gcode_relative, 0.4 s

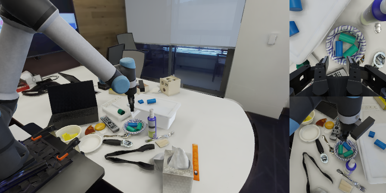R 584 -150 170, 11 8 -99, -77 -63 -13, 38. Camera -47 -660 653, 74 49 -46, 53 -85 -4

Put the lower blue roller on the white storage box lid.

G91 G1 X4.3 Y4.0 Z-89.2
